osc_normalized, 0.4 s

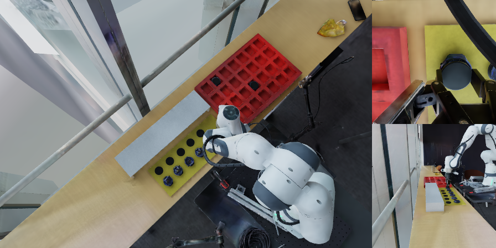R 481 -25 38, 0 0 -100, 0 100 0, 43. Camera 341 362 1466, 20 -19 -96, -67 -74 1

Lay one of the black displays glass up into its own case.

[-0.002, 0.002, -0.007, 0.000, 0.000, 0.000, 0.94]
